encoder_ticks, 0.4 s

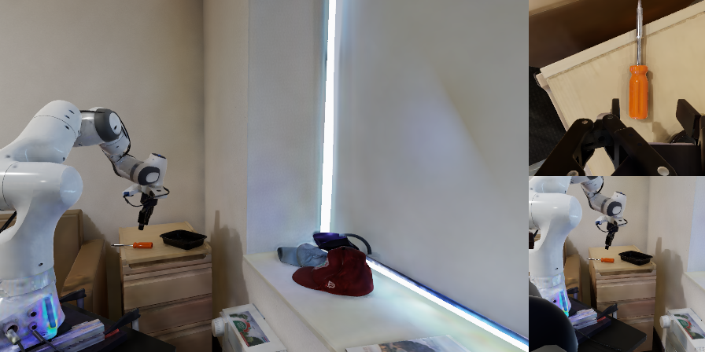R joints 33 51 -12 -79 33 130 63, 663 357 105, -4 28 -96, 87 48 10, 64. Camera -380 -812 525, 88 45 -12, 46 -89 2
2428,2628,1910,1150,2426,3524,2766,64

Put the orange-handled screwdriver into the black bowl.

2421,2664,1917,1175,2433,3536,2757,65
